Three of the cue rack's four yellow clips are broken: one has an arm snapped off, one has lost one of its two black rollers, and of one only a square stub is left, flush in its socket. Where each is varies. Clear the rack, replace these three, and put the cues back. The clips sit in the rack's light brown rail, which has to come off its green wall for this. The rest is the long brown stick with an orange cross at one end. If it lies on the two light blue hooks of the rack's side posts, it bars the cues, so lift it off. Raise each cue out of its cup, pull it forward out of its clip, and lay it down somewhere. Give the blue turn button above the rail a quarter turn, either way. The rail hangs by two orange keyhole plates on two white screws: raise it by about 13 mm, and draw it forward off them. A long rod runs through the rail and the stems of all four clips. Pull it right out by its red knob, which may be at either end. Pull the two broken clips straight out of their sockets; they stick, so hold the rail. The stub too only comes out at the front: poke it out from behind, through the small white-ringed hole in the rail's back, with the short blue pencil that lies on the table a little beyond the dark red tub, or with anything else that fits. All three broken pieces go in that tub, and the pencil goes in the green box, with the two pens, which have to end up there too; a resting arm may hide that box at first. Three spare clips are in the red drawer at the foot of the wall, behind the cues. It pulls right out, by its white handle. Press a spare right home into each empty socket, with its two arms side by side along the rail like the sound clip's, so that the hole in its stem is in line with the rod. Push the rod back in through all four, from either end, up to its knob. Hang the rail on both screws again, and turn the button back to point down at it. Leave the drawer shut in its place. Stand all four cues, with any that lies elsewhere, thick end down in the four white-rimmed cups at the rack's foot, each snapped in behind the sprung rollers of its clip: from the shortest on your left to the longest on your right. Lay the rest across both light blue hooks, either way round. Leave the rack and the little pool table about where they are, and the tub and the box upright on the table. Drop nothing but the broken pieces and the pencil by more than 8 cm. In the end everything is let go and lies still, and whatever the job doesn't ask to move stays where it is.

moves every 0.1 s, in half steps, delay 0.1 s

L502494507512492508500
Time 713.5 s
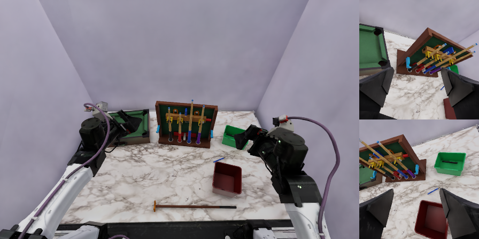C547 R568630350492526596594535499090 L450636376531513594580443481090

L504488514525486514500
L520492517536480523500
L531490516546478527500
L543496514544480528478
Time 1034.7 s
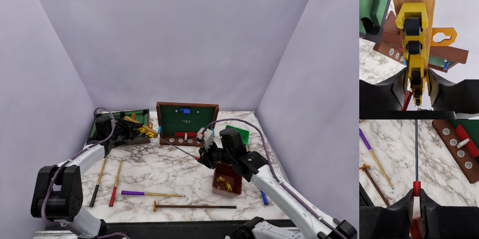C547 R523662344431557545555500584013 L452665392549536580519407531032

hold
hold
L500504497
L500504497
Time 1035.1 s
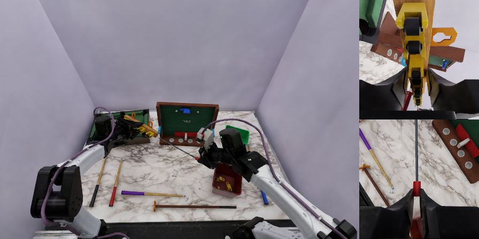C547 R523662344431557545555500584013 L452664392549534580519406528032

L498504499
L498504499
L498504499
L498504499
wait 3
R502498501
R503496503502502501490
R503494505
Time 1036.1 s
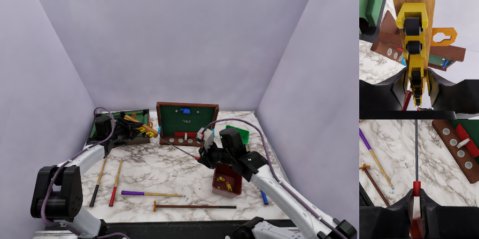C547 R523662344431557545555500584013 L452664392550534580519406529032

R505494507
R503494505
R505496504
hold
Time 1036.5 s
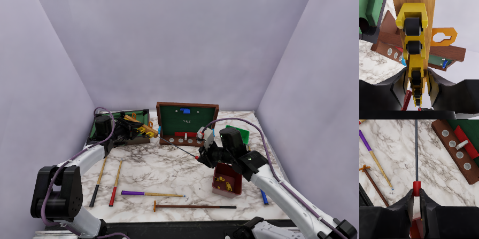C547 R523661344431556545555499584013 L452664392550534580519406529032

R504502501
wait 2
R503502503
R502502504
R502502504
R502502504
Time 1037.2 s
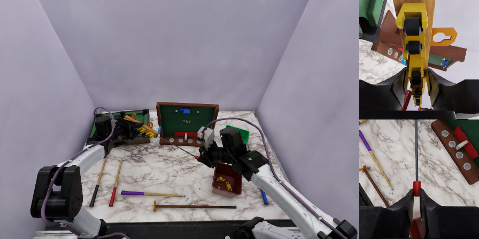C547 R523661344431556545555500584013 L452665392550535579519406529032

hold
hold
hold
hold
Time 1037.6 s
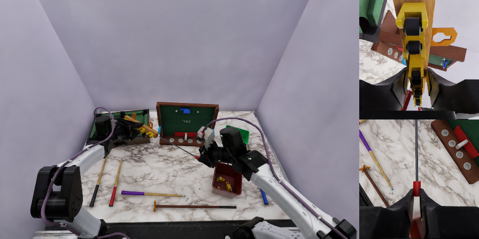C547 R523661345431556545555500584013 L452665392550535579519406529032

hold
hold
hold
R502496501502502501490
R502496501
hold
R502496501
R500496500
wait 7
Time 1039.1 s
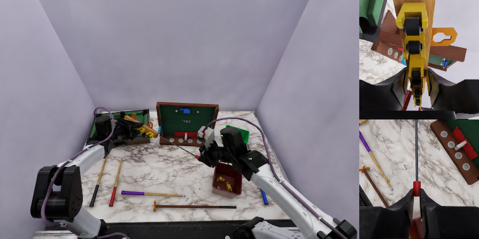C547 R523661345431556546555499583013 L452665392550535579519406529032

R500504500
R500504500
R502506501
R504508501
R504508501
R503508500
R503508500
R503508500
R503508500
R503508500
R503508500
R503508500
R501508498
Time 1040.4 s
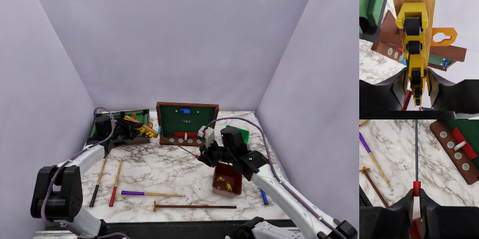C547 R523660345431555546556500583013 L452665392550535579519406529032

R501506498
hold
hold
hold
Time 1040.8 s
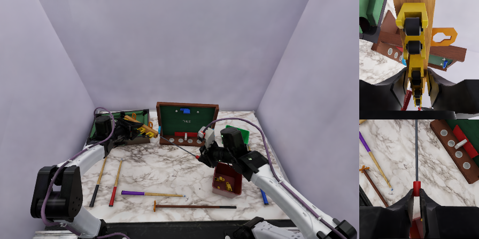C547 R524661345431556546556500583013 L452665392550535579519406529032

hold
R498498499
R497500497
R497498497
hold
hold
hold
R497498497
R495498496500498500490
R497500497
R497498497
R497498497
R497498497
R497498497
R497498497
R497498497
R497498497
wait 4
R497498497
R495498496
R497498497
hold
hold
